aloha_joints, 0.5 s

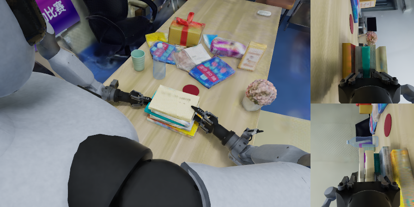R joints -160 -37 62 80 144 -18 -75, 438 -153 101, 33 94 -1, 0 -1 -100, 43. L joints 163 48 -63 -87 -153 5 62, 418 28 67, 30 -95 -4, 1 -3 100, 17. Camera -21 -220 719, 53 29 -79, 48 -88 0
[2.840, 0.833, -1.093, -1.512, -2.677, 0.083, 1.089, 0.19, -2.789, -0.649, 1.088, 1.399, 2.517, -0.320, -1.310, 0.48]

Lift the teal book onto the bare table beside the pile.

[2.847, 0.825, -1.100, -1.505, -2.668, 0.092, 1.127, 0.00, -2.787, -0.646, 1.095, 1.408, 2.520, -0.330, -1.329, 0.34]
